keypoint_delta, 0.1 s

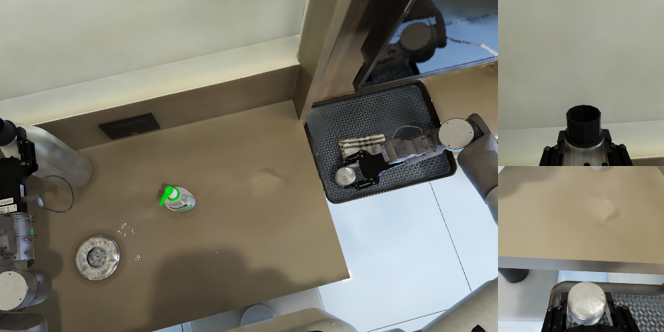R 242 949 228, -81 54 -24, -29 -1 96, 45. L -427 656 227, -18 -6 98, 98 0 18, 45. Camera 1022, 0 97 26, 100 0 0

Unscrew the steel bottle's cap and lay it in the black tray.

R509522499487500540513502455 L489509497447499491536499506
